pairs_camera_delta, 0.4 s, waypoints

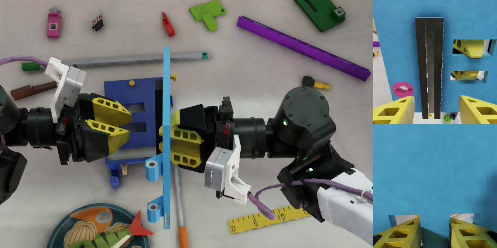R -26 21 645, -100 1 -4, 1 -81 -59, 21. L -94 4 688, 100 -1 4, 4 58 -81, 40. Camera 859, 4 -41 -91

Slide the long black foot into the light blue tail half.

R: rotation rx=+0.1 ry=-0.1 rz=+0.0 grip=-21 | L: position x=-28 y=+11 z=+0 rotation rx=+5.1 ry=-6.1 rz=-7.0 grip=+1
